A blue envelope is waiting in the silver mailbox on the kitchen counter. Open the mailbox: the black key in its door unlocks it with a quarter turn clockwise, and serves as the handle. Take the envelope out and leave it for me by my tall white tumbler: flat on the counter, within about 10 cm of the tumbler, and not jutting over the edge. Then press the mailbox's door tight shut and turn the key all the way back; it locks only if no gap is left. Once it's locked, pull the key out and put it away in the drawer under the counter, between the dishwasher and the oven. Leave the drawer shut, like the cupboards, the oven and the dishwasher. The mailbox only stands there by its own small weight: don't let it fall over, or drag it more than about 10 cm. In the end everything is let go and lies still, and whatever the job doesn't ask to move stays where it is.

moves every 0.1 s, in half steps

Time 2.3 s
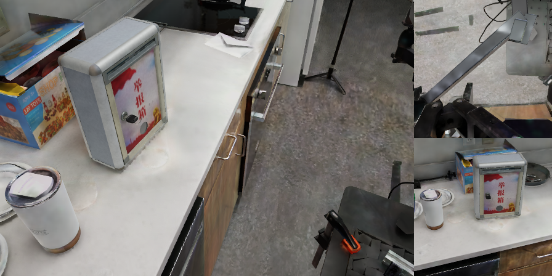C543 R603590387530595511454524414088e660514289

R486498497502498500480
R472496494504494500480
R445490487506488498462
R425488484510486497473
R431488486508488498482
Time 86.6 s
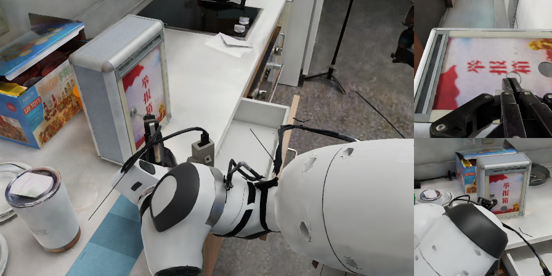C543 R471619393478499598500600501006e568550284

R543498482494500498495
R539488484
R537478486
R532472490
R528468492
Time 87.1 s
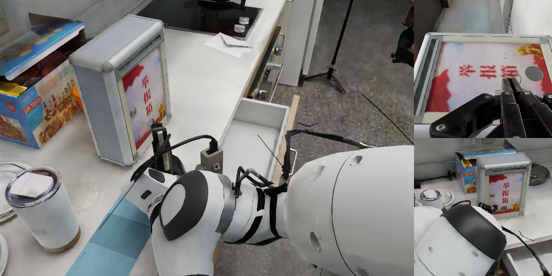C543 R474622391478501598501600500006e570549282

R524468495
R522468495
R520468497
R520468497
R518472495
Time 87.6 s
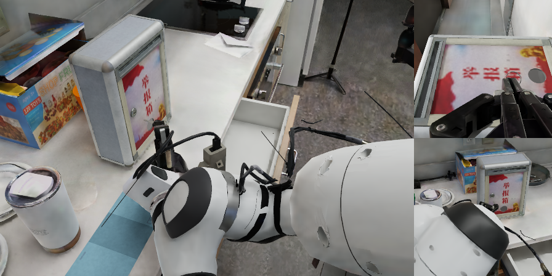C543 R475620391478501598501600499006e571547282

R514480495
R508490498
R504496500
hold
hold
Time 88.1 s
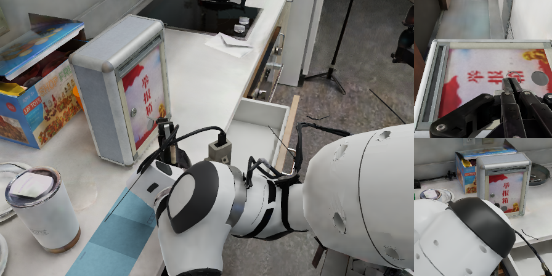C543 R477618390478502598501600498006e573544282

hold
R496500500
R496500500
R494500500
R494502500
R494502500
R494502500
R504508504498500500495
R516514507494500500495
R541526514484504501495
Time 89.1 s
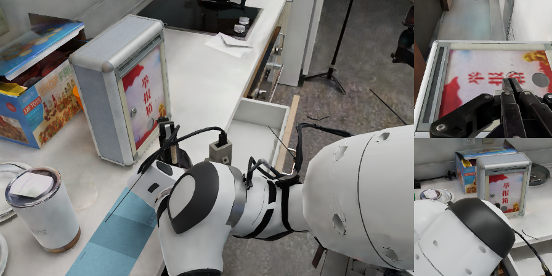C543 R478619390479502598501600498006e573543282

R565538522474506501495
R559534519474506501495
R571536522464508504495
R579538524454508504495
R569534520458508504495
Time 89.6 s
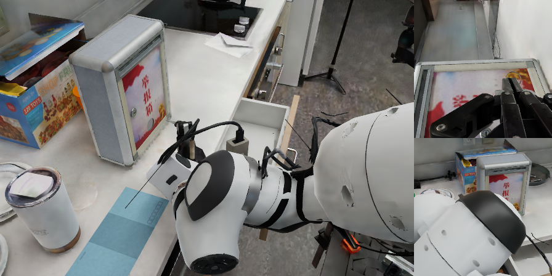C543 R488625395483513598500599487006e575539285

R569530518452510505495
R565530513446512505495
R563530509440514503495
R560526507436514503495
R556522503434514504495
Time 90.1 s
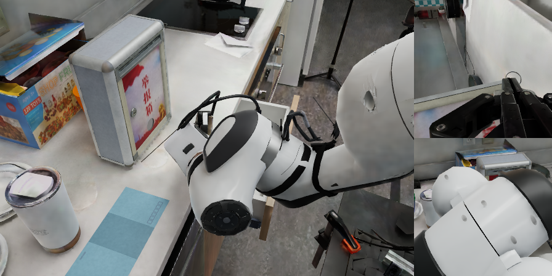C543 R497629399490537592495592462006e581529295

R554522499434514504495
R552522495434512504495
R548522491434512504495
R545520490434510506495
R544516490436510505495
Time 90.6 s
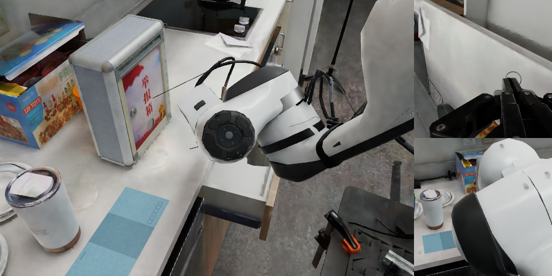C543 R506634402499567575488574434006e589521309

R544516492438510507495
R542514492440510509495
R542516494440508509495
R544516498441508511495
R544518502443508511495
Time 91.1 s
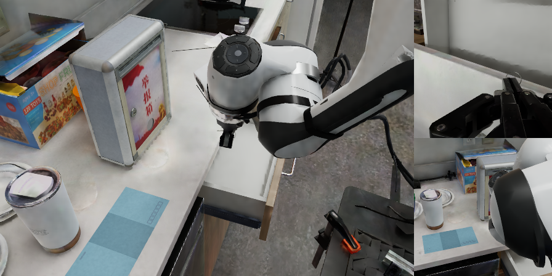C543 R515639403504588546479546414006e595518319

R546518505445510513495
R548518507447510511495
R551518509448510509495
R545522510452510509495
R537528512454510508495
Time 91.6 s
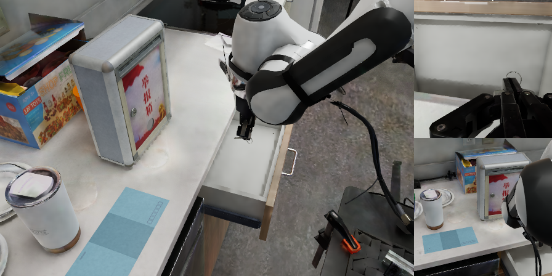C543 R526645405503599515470515406006e597518328

R523548513464508508495
R511568515474506507495
R501566516484504505495
R493578514490502505495
R487584517496502504495
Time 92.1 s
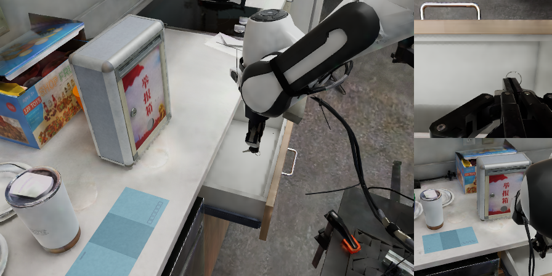C543 R531656404503600499467500405006e594522333

R483590523500502506495
R483598527502502506495
R486600529502502506495
R486586531502502506495
R486576533504502508495
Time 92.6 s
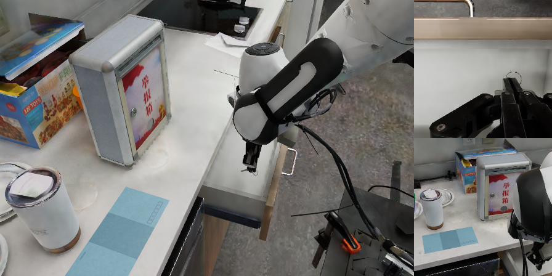C543 R531674403504600498467499405006e586529338

R484562533504502508495
R486552531504502508495
R486540531504502508495
R488532531504502508495
R488528531504502508495
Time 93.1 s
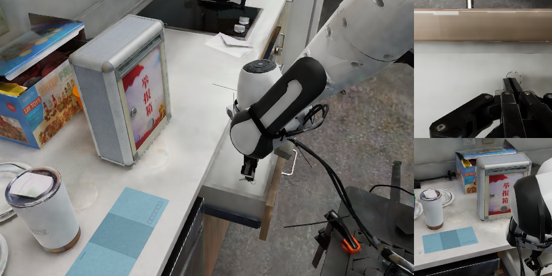C543 R530682403504600498468499405006e581535341

R488524529502502508495
R490524529502502508495
R490520529504502508495
R490520529504502508495
R490522529504502508495
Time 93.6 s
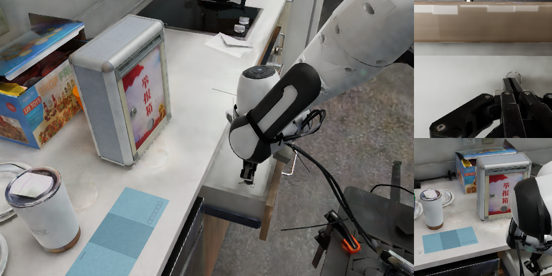C543 R530686403503600498468499405006e580537343

R490516529504502508495
R492512529504504508520
R492506529504504508520
R492504529504502508519
R492502529504502508510
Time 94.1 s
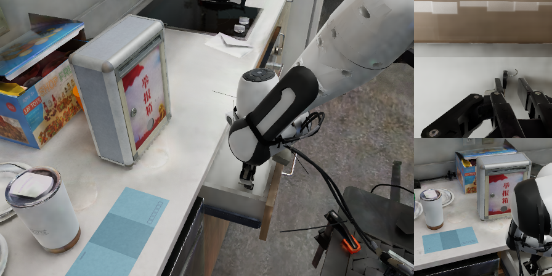C543 R530687404503600498468499405025e580538343

R491502527504502506500
R495504522502502504500
R497504514
R498502508
R498502504
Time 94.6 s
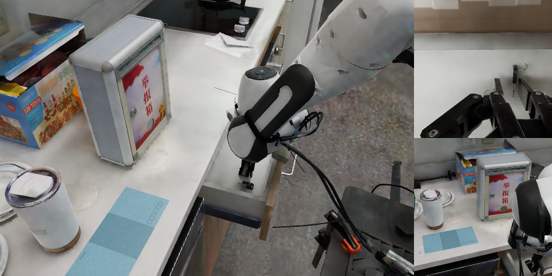C543 R529688407500600499467499406026e579539345

hold
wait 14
R500482498
R500466498
R502424498
R504386496
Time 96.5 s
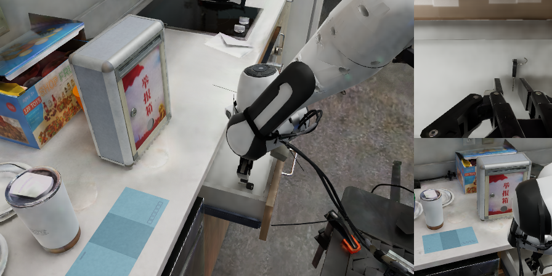C543 R528686407499600500467499406026e580538344

R510350495
R518330491
R541340486502504496492
R563360483504504496492
R593406481508504496486
